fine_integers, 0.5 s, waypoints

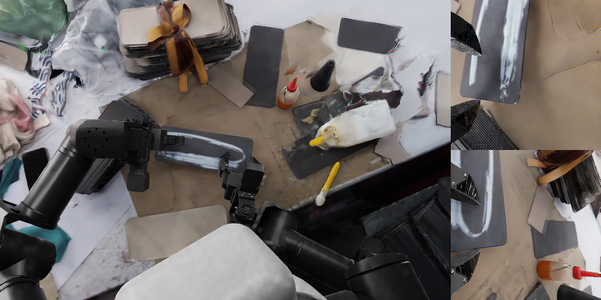R 359 -138 59, 74 -23 -64, -41 -90 -15, 67. L 467 56 59, 20 -23 -95, 39 91 -14, 66. Camera 174 -42 1023, 22 -6 -97, -26 -96 0
35851,-13824,5869,27107,-6969,13197,6658,46738,5570,5871,5509,28287,-2833,6588

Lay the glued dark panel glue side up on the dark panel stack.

37440,-11435,7655,27800,-6027,13463,6462,46061,6941,7544,4491,28386,-3138,6496
